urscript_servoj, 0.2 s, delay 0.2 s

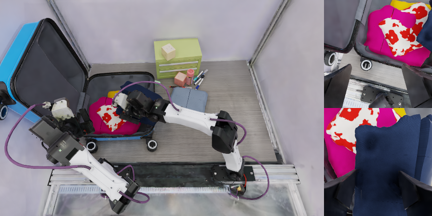R joints 64 116 104 -26 7 -19, 272 183 191, 44 66 -61, 90 -31 31, 74. L joints 54 40 71 -73 32 22, 148 376 294, 80 20 -57, 27 -96 5, 88. Camera -154 9 951, 50 3 -87, 0 -100 -4
servoj([1.1102, 2.0201, 1.8110, -0.4495, 0.1142, -0.3259]) # right
rq_move(40) # right
servoj([0.9397, 0.7063, 1.2439, -1.2698, 0.5533, 0.3844]) # left
rq_move(1) # left

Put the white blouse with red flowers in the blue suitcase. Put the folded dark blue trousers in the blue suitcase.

servoj([1.0988, 2.3039, 2.2502, -0.4593, -0.1824, -0.4894]) # right
rq_move(156) # right
servoj([0.9811, 0.6864, 1.2626, -1.2974, 0.6430, 0.4825]) # left
